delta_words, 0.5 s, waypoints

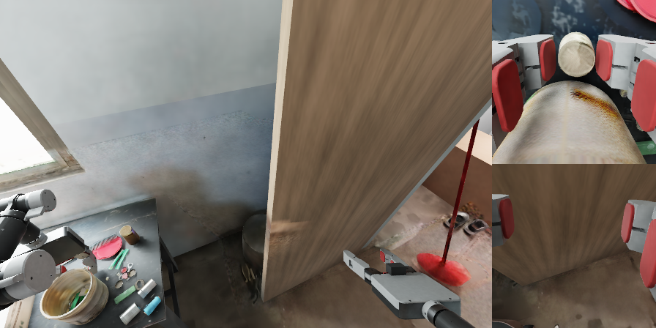R 409 734 306, 0 67 74, 100 -1 1, 106. L -613 867 293, 0 100 0, 87 0 50, 44. Base. Camera 892, 0 70 72, 100 0 0

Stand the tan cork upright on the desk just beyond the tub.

R right 0 L left 1 up 2 away 4 tipaway 1 open 5 B500500500
